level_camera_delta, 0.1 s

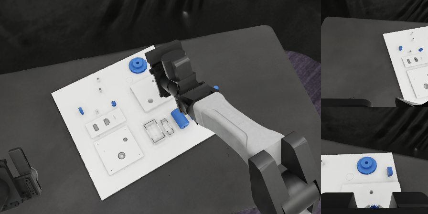R 7 709 409, -38 59 71, 88 0 47, 13. L -297 573 93, -21 70 68, 95 -1 31, 73. Camera 780, 1 91 42, 100 -1 0

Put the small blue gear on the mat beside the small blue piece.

R565470477508512504487 L500500500500500500500
